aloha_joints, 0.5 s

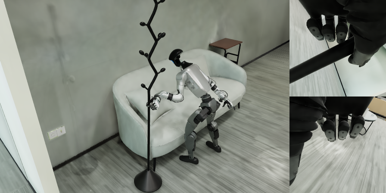R joints 5 -11 -12 88 62 3 0, -365 -214 574, 17 -2 -99, 99 3 17, 91, tips -27 -51 133, -35 -166 122, -3 -86 83, 11 -90 81, 23 -97 75. L joints -33 23 53 -15 -20 49 71, 133 508 858, 66 75 -1, -75 67 2, 9, tips 6 87 131, 7 110 132, 8 90 84, 21 93 81, 32 98 73. Camera -759 1975 1915, 46 -74 -49, -86 -51 -3
[-0.584, 0.402, 0.922, -0.254, -0.345, 0.854, 1.242, 0.09, 0.006, 0.087, 0.131, 0.007, 0.110, 0.132, 0.008, 0.090, 0.084, 0.021, 0.093, 0.081, 0.032, 0.098, 0.073, 0.087, -0.192, -0.215, 1.542, 1.076, 0.061, 0.001, 1.00, -0.027, -0.051, 0.133, -0.035, -0.166, 0.122, -0.003, -0.086, 0.083, 0.011, -0.090, 0.081, 0.023, -0.097, 0.075]

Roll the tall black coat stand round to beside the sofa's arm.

[-0.667, 0.525, 0.941, 0.052, -0.319, 0.724, 1.187, 0.00, 0.006, 0.087, 0.131, 0.007, 0.111, 0.132, 0.009, 0.090, 0.084, 0.021, 0.093, 0.081, 0.032, 0.098, 0.073, 0.087, -0.192, -0.215, 1.542, 1.076, 0.061, 0.001, 1.00, -0.027, -0.051, 0.133, -0.035, -0.166, 0.122, -0.003, -0.086, 0.083, 0.011, -0.090, 0.081, 0.023, -0.097, 0.075]
